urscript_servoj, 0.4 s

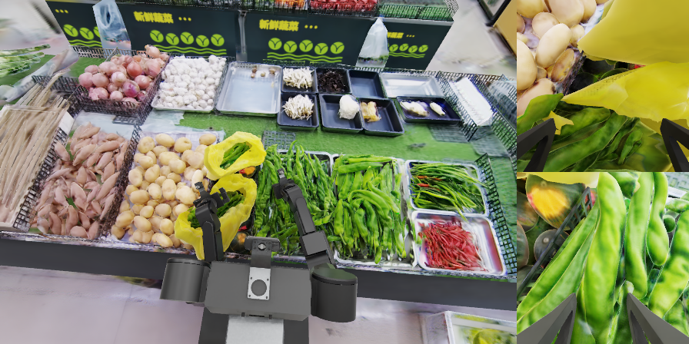R joints -27 5 22 -74 -16 9 51, 567 -61 98, 64 35 -68, 47 -88 -1, 48. L joints 7 7 8 115 8 18 -69, 439 224 182, 78 -1 -63, 31 -86 41, 99. Camera -163 5 1327, 54 2 -84, 7 -100 2
servoj([-0.4754, 0.0909, 0.3813, -1.2961, -0.2793, 0.1499, 0.8913]) # right
rq_move(134) # right
servoj([0.1179, 0.1300, 0.1422, 2.0061, 0.1393, 0.3208, -1.2055]) # left
rq_move(2) # left

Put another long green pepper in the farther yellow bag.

servoj([-0.4826, 0.0807, 0.3951, -1.2258, -0.2641, 0.1576, 0.8571]) # right
rq_move(162) # right
